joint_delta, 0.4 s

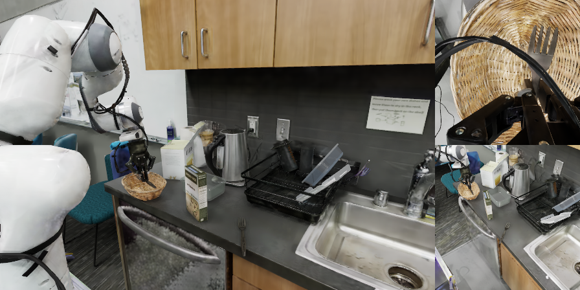R joints 30 34 3 -101 -15 123 148, 530 303 60, -6 -24 -97, 96 -26 1, 13. Camera -126 -474 491, 81 51 -28, 52 -85 -1

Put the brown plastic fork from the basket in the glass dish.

R476453442493428470292488
